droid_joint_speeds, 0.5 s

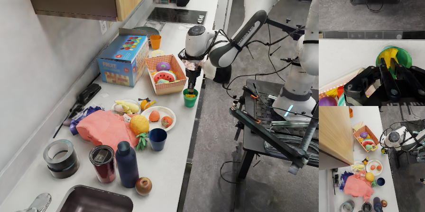R joints 0 8 15 -134 -13 140 24, 492 123 85, 0 -11 -99, -5 99 -11, 18. Camera 378 1057 850, 21 -70 -68, -96 -29 -1

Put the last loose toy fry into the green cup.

[0.09, 0.24, 0.07, 0.49, 0.01, -0.31, -0.39, 0.66]
